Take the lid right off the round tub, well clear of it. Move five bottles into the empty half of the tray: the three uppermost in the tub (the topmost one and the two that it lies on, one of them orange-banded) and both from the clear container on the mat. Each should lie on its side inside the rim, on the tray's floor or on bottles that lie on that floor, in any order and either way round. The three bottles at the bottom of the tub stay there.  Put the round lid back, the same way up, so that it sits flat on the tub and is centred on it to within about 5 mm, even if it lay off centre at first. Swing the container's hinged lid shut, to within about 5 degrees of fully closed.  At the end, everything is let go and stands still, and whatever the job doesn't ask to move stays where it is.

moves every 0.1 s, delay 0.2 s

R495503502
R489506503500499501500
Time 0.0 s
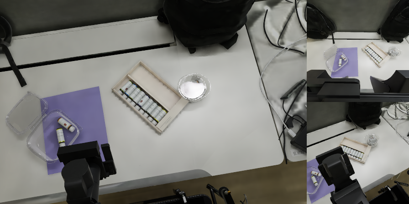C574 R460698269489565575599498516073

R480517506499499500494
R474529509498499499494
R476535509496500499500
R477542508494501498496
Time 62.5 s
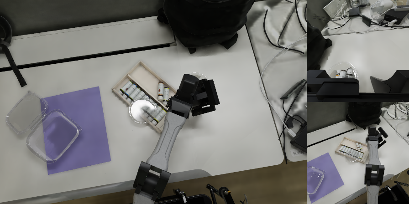C574 R554760332570564531526518405074

R503511506501496499500
R502510505500496500500
R501509503499496500500
R501509504500496500500
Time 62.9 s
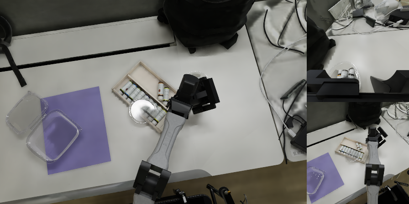C574 R554760334570562535530519407074

R501510503
R500510503
R500510502
R500510502
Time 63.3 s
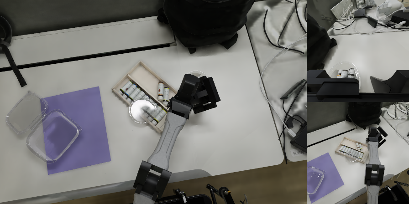C574 R555760335570562537532519407074

R500510502
R500510502
R500509501
R500509499
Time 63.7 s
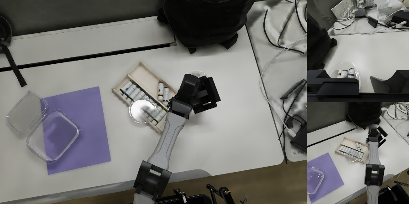C574 R555760336570561538533520408074

R499509497
R499508497
R499508496
R499508496
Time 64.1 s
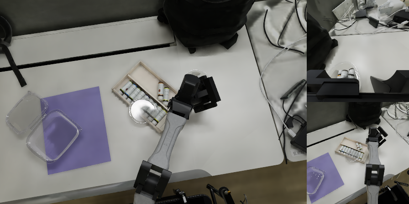C574 R555761336570560539533521408074

R499508496
R499507496
R499507496
R499507495
R499507496
R499504497499500501500
R499502498500500500500
R500492500502500499500
R500482500503500499500
R501465501505500498500
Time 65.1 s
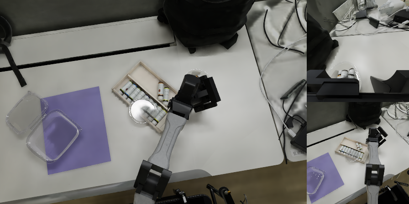C574 R556761337570559540533523409074

R502448503507500497500
R501431504508499496500
R500415507510498494500
R501417508511498494482
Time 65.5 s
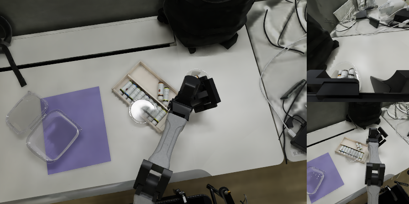C574 R555761337569559541533524409074

R503420511512499493482
R504427511512500493493
R498426510511497492508
R498429509510497492500
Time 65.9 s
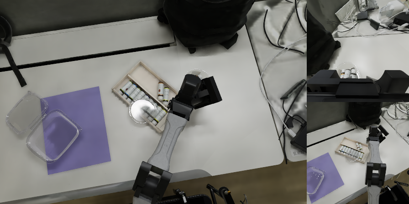C574 R555755336569559542535524409058

R499428511511498492500
R504426515514499492500
R504428515515500492500
R504429515515500492500
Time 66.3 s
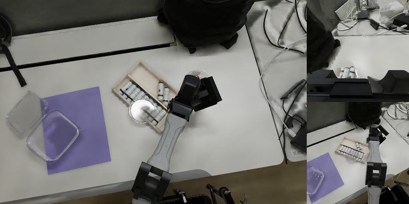C574 R554755334568561541537520409056

R504429515515500492500
R499421515514497491500
R491430509509492490491
R482448502503487490491
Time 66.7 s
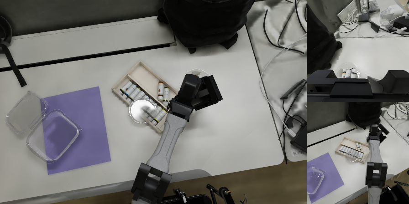C574 R554747336569556545538524411056

R475475497497483490500
R472495495493481490500
R470509494491479490500
R471511495492479490500
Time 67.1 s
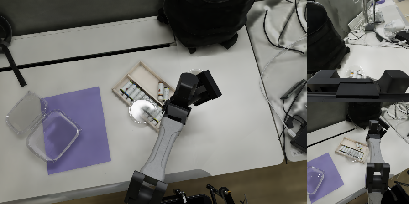C574 R549736335567550554552520417047

R479500499496483491500
R485493503499486492500
R489487505502489492500
R490488503502490493500
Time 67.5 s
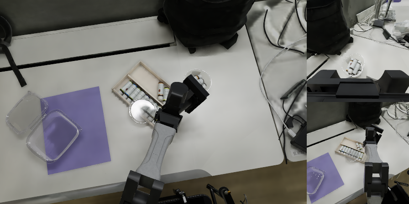C574 R541746331560554560567507426047

R490491502502492494500
R491493503501493496500
R492493502501494497500
R493493502501495497500
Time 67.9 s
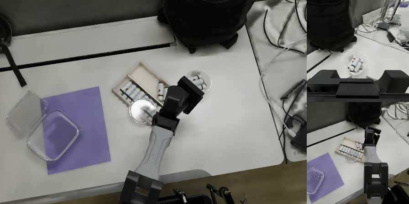C574 R538747331557551564573503432047

R494495501501496497500
R493496501501496498500
R494494501502497498500
R495491502502498499500
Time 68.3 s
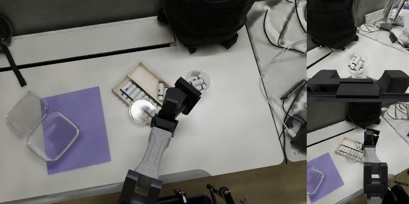C574 R537749331556551565576501435047

R496490502
R497488502
R497488502
R497488502
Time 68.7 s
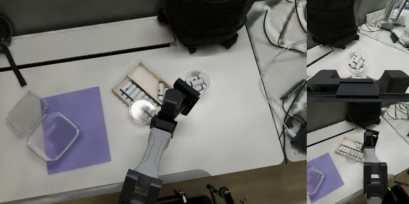C574 R537750331555551566577500436047

R497489502
R498492501
R499496500
hold
R500504498
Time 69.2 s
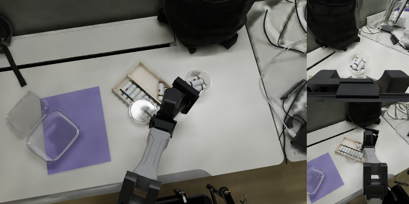C574 R536746332555549568577501436047

R500505498
R500504499
R500503499
R501503499
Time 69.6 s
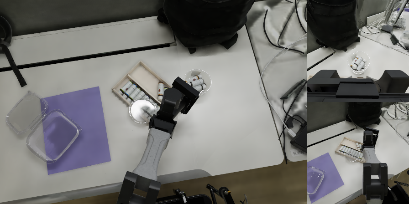C574 R536746331555549568577501436047

R501503499
R500503500
R500503500
R500502500
R501502504500499499500
R501502508500499498500
R502501520502497496493
R502500532504496494493
R502503544505495492493
R500508548504494491500
R499510534502495493500
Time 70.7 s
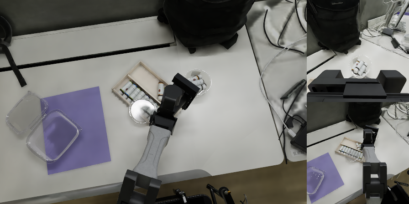C574 R537743339555543571579500439039

R501511530502496493496
R504510529502496493495
R505507526503497494500
R504513521501498496505
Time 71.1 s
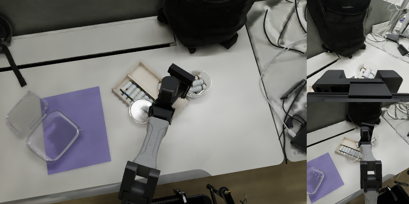C574 R537744350554536576582497443023

R503518519499498497500
R506522518
R506528512497499499500
R504531503495499501500
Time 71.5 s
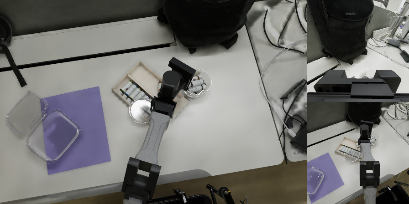C574 R539742358555529578582496443027

R504533500495500501500
R503530499495500501500
R503527501496500501500
R503524500497500501500
